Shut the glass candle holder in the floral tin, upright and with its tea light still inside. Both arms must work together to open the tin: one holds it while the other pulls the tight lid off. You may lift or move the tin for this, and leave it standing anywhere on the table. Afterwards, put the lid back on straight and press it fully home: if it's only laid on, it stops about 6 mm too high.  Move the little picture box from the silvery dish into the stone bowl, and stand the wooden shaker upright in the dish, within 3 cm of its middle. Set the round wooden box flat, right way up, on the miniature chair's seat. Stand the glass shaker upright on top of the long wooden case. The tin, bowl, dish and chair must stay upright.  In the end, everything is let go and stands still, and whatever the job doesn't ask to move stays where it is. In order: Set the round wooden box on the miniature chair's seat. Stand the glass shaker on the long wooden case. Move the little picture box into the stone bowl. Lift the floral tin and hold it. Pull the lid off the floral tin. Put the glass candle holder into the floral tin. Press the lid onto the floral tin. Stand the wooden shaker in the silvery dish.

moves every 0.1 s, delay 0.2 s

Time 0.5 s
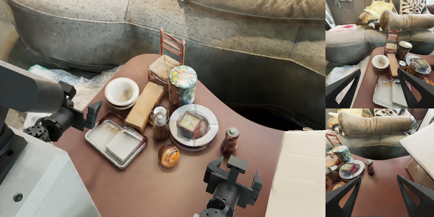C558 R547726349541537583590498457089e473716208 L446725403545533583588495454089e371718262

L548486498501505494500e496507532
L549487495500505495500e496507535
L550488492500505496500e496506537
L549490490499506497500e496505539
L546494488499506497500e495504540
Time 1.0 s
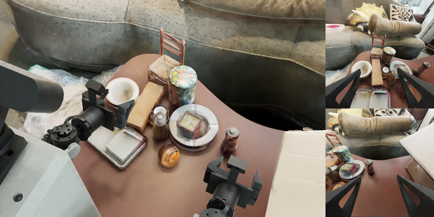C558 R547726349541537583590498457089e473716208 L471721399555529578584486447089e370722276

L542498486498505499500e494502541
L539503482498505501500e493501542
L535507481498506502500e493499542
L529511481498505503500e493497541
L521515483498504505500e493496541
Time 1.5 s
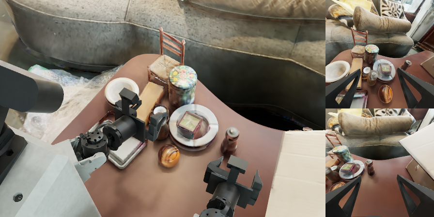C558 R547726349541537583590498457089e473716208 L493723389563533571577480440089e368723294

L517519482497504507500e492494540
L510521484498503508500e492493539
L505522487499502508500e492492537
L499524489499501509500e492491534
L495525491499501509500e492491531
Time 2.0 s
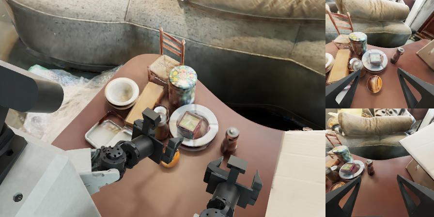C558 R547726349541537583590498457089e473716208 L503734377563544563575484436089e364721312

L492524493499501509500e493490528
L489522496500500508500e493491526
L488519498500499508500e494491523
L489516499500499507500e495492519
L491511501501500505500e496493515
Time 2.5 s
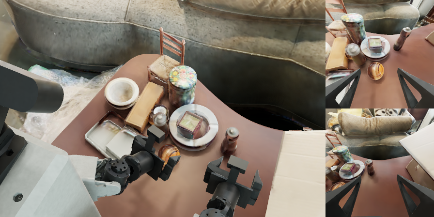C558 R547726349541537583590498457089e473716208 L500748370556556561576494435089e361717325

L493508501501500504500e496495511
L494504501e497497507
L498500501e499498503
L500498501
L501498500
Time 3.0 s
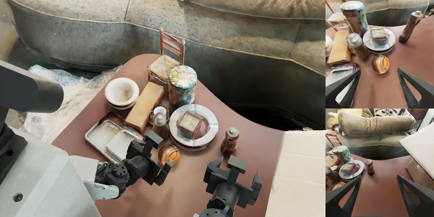C558 R547726349541537583590498457089e473716208 L496754370551560561577501436089e360714331

L501497500
L500498500
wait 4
L505508502
L509517505
L512523509e515510485
L515522509e518512481
L512521507
L510522503
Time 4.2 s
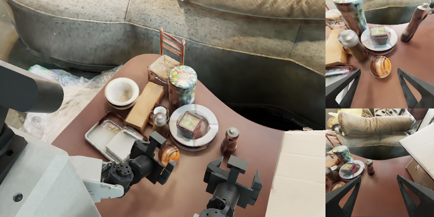C558 R547726349541537583590498457089e473716208 L498760374551559562577501436089e363715330

L508515506
L506510507e510506488
L504504504500500500460e507506487
L503502498499500500460
L502504493498501500460
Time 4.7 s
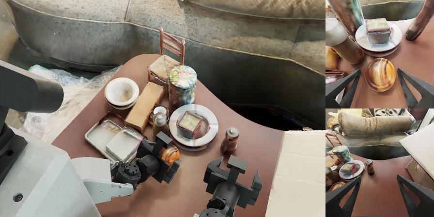C558 R547726349541537583590498457089e473716208 L502768377551560561576501435089e368718327

L500503496499500500460
L500503496499500500460
L500502496499500500460
L500492497
L500481498
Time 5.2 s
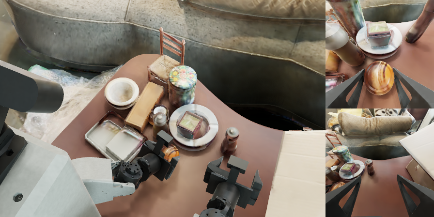C558 R547726349541537583590498457089e473716208 L503767378551559563577501436067e369719325

L500466499
L501454502e500503489
L500458506e502505485
L501467505
L504486495
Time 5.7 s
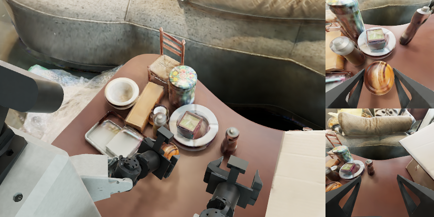C558 R547726349541537583590498457089e473716208 L502755377551561561577501436067e368719323

L502494497e502502494
L501496502e502502495
L501497502
L502496503
L501495504
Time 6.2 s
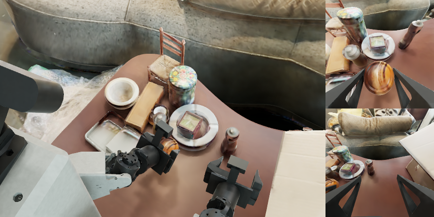C558 R547726349541537583590498457089e473716208 L502751375550562560577500436067e369720319

L501496504
L501497503
L501498501
hold
hold
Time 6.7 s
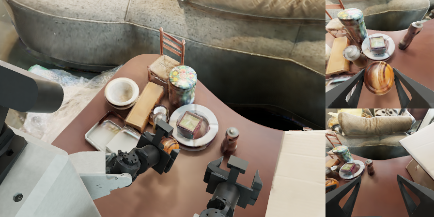C558 R547726349541537583590498457089e473716208 L502750376551561561577500436067e369720319

hold
L494489505500501500490
L488479510
L480465520500502500490e485496502
L473460527501502501490e482494506
L472460532501503500490
L473466533500505500490
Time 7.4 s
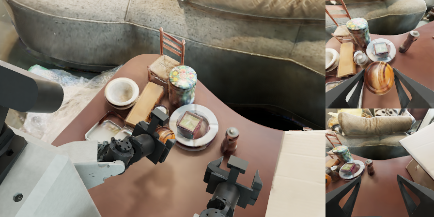C558 R547726349541537583590498457089e473716208 L498739382552561560575500434067e366719322

L478479536500504501490
L480487541502502501490
L486493536501503501490
L491498522e485483527
L493506523500502501490e486481529
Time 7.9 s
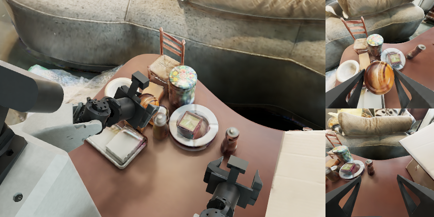C558 R547726349541537583590498457089e473716208 L488726399556560557571500430067e357713332

L493511531500504501490
L492512538500503501490
L491507531
L496509526501501500490e496487519
L500513527500503499490e498486521
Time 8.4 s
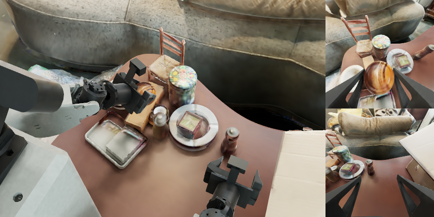C558 R547726349541537583590498457089e473716208 L485730412558562553568500426067e353705344

L499517535500504501490
L494510531
L498507530502501500490
L505510528500503499490
L504515535500503500490
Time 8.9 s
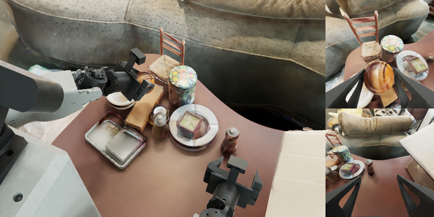C558 R547726349541537583590498457089e473716208 L485735425561561551564500423067e353701352

L502508527
L509502526501501500490
L517502527500503500490
L521502533
L513499523
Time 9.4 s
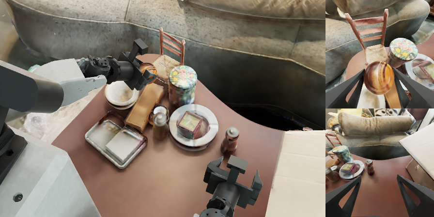C558 R547726349541537583590498457089e473716208 L487741438563561548561500421067e359698358

L514499518500501499490
L517501516500503500490
L515504519
L516498515
L512502507
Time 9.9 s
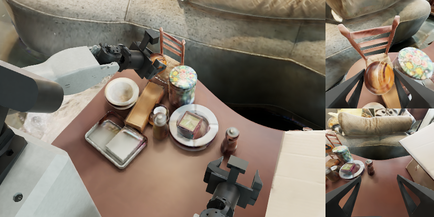C558 R547726349541537583590498457089e473716208 L495742449564562546558500419067e369697364

L506507504
L502512501
L500512501
L500508500
L500507500
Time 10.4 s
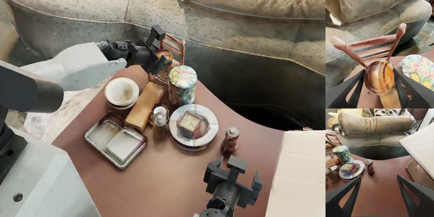C558 R547726349541537583590498457089e473716208 L499743452565561546558500419067e375696366

L500509499
L501510498
L500509498
L500505498500501500518
L500503499500501499518
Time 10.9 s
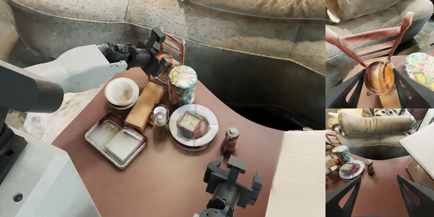C558 R547726349541537583590498457089e473716208 L499746453565561546558500419067e375697366

L499503499499501500516
L498504499
L498503500
L499502500
L499502500
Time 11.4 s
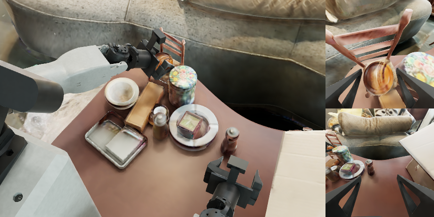C558 R547726349541537583590498457089e473716208 L500746452566560545557500418083e376697366

hold
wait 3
L492492497
L484484495
L477476490
L471472488501498500500
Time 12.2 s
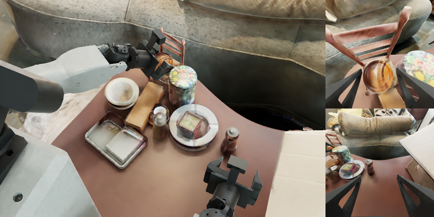C558 R547726349541537583590498457089e473716208 L499745451566561544556500417083e374697366

L477480476501496500500
L486491466501495499500
L494500466500497499500
L501507460498498499500
L499504463500495499500
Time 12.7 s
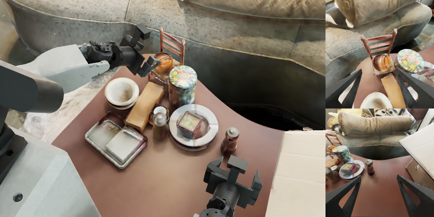C558 R547726349541537583590498457089e473716208 L489733444563559551561502421083e361696361

L499503461501493499500
L502502470500496499500
L504503468499497498500
L502501467500495498500
L501498463501493498500
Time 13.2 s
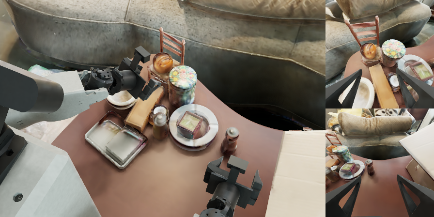C558 R547726349541537583590498457089e473716208 L488736427559559555567502426083e357703351

L502503470499496498500
L503504468499497498500
L500501468501494499500
L500499462501493498500
L504502469500497498500
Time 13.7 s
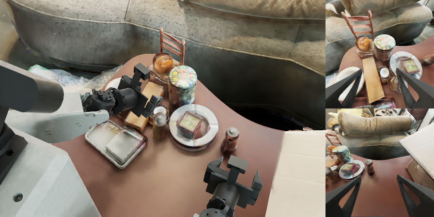C558 R547726349541537583590498457089e473716208 L488736413555557562574502433083e356708342

L504503469500497498500
L500501470501494499500
L499498468501493498500
L502501472499496498500e508515464
L503505476499497499500e511515462
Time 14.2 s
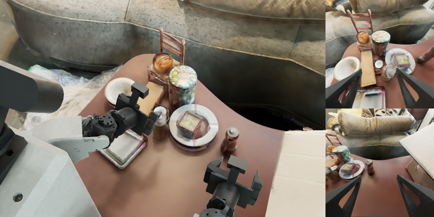C558 R547726349541537583590498457089e473716208 L487736399549554568581502441083e357713331

L503508480499496499500
L504508482499497499500
L502505489e509509473
L501504498e510509473
L501508499
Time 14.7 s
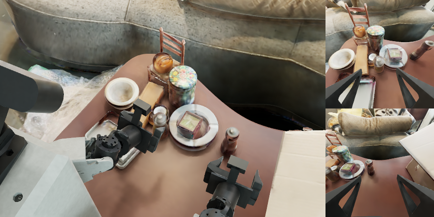C558 R547726349541537583590498457089e473716208 L489738388547553570583500444083e360718318

L505511496
L503508501
L502506504e510505484
L502505505e512506481
L501504500
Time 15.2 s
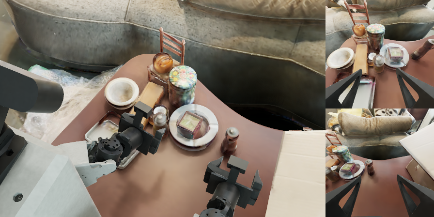C558 R547726349541537583590498457089e473716208 L490741389547553571583501445083e363720312

L502505495
L499503498
hold
hold
hold
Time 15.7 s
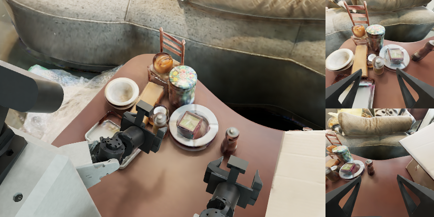C558 R547726349541537583590498457089e473716208 L491742390546553571584500445083e366722308

L502511505500499500500
L504520511
L506527516
L509524518e515503503
L510521517e517503503
L511520514
L508516511
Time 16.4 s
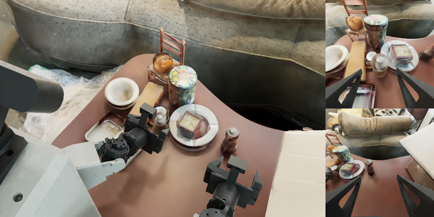C558 R547726349541537583590498457089e473716208 L493753395546554571584500445083e369722310

L506509511
L504503505501500500460
L504499501501500499460
L503498499501500499460
L502498500500500500460
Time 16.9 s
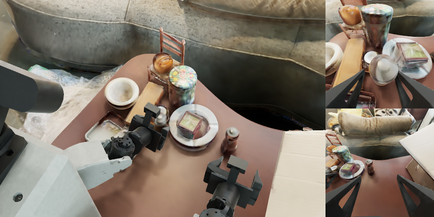C558 R547726349541537583590498457089e473716208 L494760400545554571584500446059e373723311

L501498500500500500460
L502498500501500500460
L501499501501500500460
L501489500
L501480501
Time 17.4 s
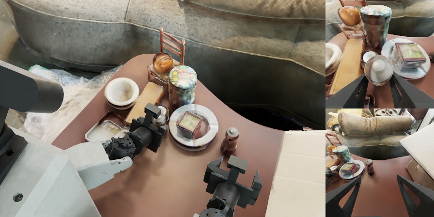C558 R547726349541537583590498457089e473716208 L495760399546553571584500446045e374723311

L501469501
L500462502
L499466504
L499474503
L499487502
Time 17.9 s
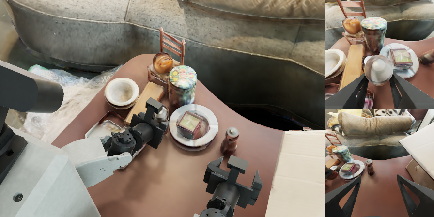C558 R547726349541537583590498457089e473716208 L496752398546554570584501445045e374723311

L499494502
L498498503
L498499503
L499498502
L499498501
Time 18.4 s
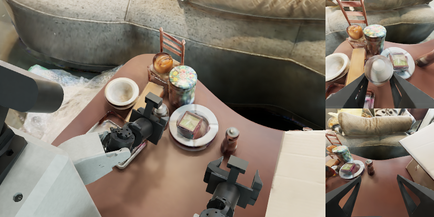C558 R547726349541537583590498457089e473716208 L496745398546554571584500445045e374723312

hold
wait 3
L498493511500503500490
L496486521500506500490
L493485535500509499490
L490488542501510500490
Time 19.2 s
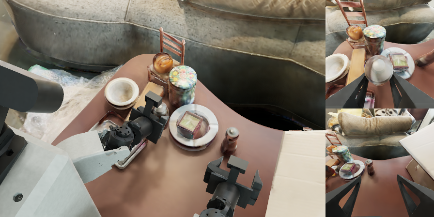C558 R547726349541537583590498457089e473716208 L496744399548554569582500443045e373722314

L490494542501511501490
L492499527501506501490
L492504526500506501490
L495508527499510500490
L495509533500512500490
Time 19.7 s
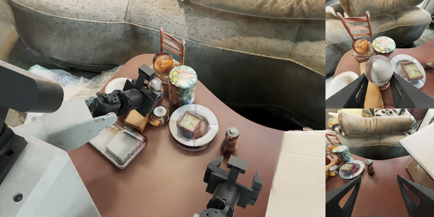C558 R547726349541537583590498457089e473716208 L492739417558553562572501431045e366716331

L489504532502506501490
L490500531502505501490
L496502523500507500490
L498503522499507500490
L496502519500504500490
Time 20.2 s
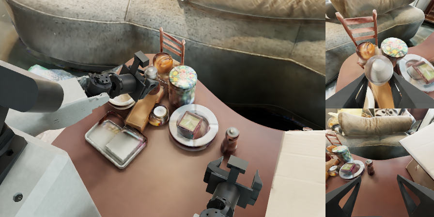C558 R547726349541537583590498457089e473716208 L490742430567553551561500421045e362710342

L496506511
L498510505500502500490e498496506
L500513501e499497505
L500512500
L500507501
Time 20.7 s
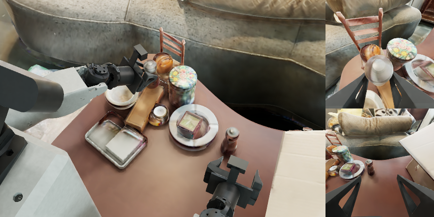C558 R547726349541537583590498457089e473716208 L489745436570553548556500417045e362707348

L500506501
L501507500
L501509499
L501507498
L502504498499501500539
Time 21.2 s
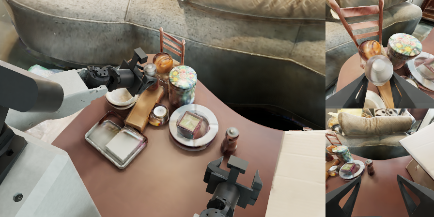C558 R547726349541537583590498457089e473716208 L488748437570553547556500417045e362706348

L503502497499501500539
L502502498500501500534
L501503497499500500514
L500505496
L501504497
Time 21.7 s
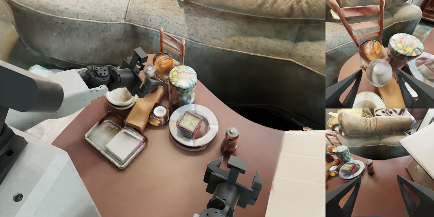C558 R547726349541537583590498457089e473716208 L489748438570553547556500417082e362706349

L501503498
L500502498
hold
hold
hold
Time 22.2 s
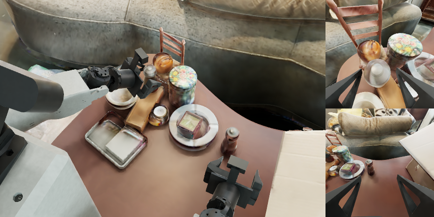C558 R547726349541537583590498457089e473716208 L489748437571553547555500417083e362706348

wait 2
L491493498
L484485496
L476478490
L471474490
L484480482501497501494
L499489475500495501494
